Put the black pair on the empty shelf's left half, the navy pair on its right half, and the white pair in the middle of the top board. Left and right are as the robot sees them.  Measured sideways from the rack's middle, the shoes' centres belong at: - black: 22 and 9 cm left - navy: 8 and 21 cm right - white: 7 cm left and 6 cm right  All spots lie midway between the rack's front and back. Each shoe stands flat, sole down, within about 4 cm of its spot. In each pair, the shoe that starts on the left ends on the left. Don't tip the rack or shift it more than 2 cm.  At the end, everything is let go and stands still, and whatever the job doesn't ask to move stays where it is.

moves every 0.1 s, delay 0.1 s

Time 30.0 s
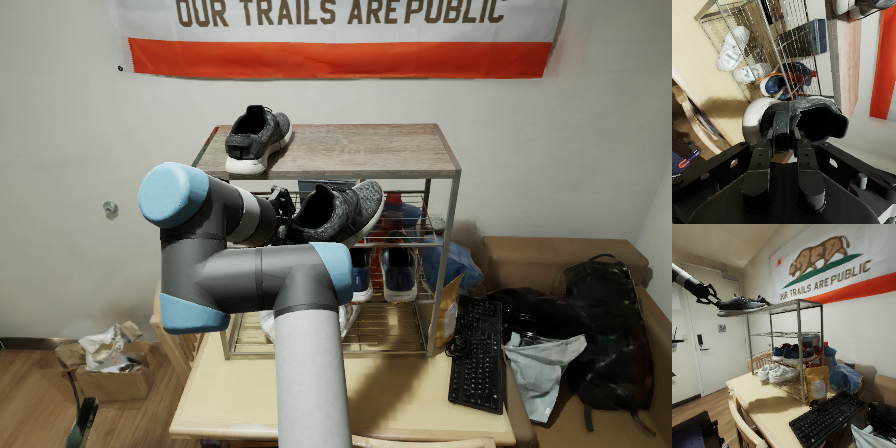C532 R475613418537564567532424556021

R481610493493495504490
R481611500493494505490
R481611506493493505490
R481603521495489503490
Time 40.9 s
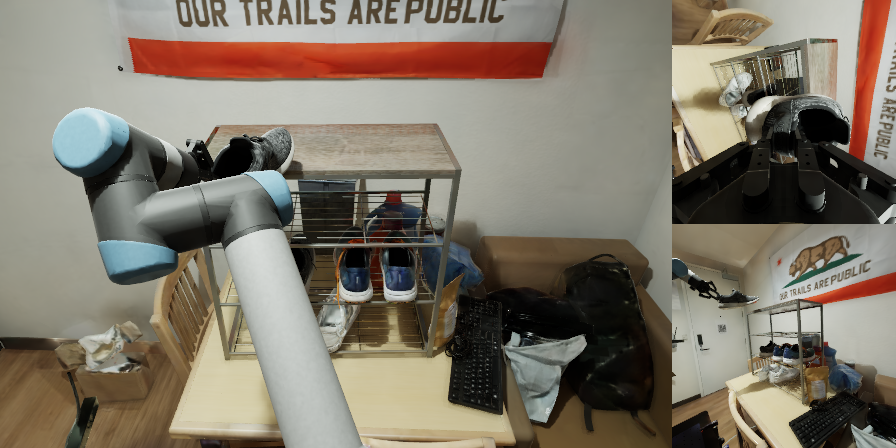C532 R442595426520561577515421559022

R499572441497502501490
R498586460494499501490
R497596475491497501490
R495603486490495502490
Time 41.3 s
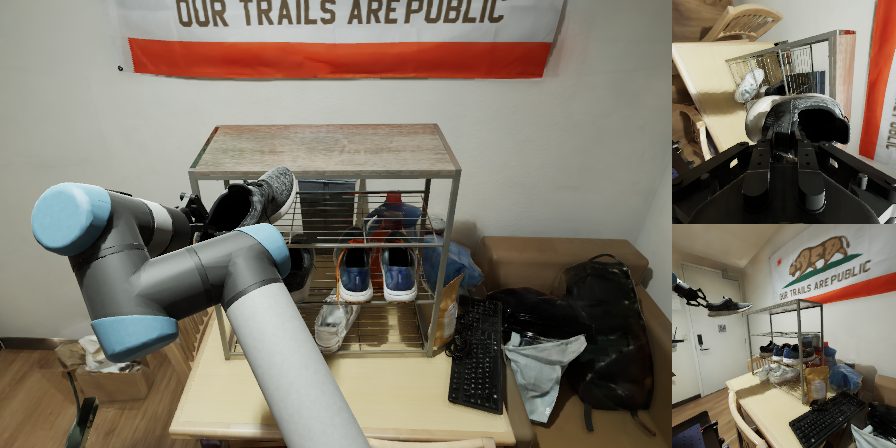C532 R442611411521563575518422560021

R494606494489494502490
R491608500489494503490
R489609505489493503490
R485603518491492502490
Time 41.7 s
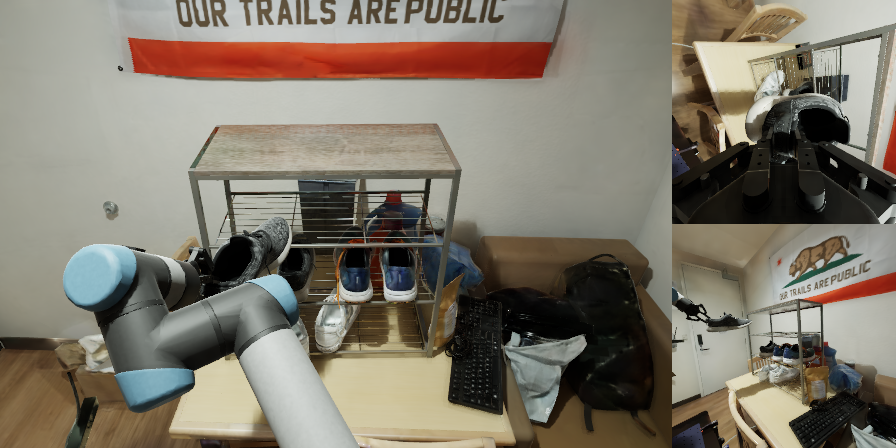C532 R440636408516569570516428568021

R483598529494491502490
R481586547498488500490
R479578562502486499490
R481569575504485498490
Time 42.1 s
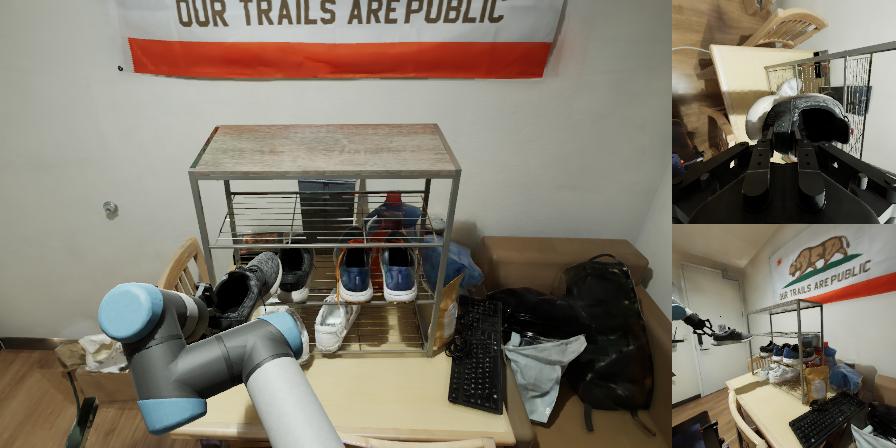C532 R436659415510573567512432572021

R483564584505485498490
R488560589504488499490
R493559592503491500490
R498554595502493500490
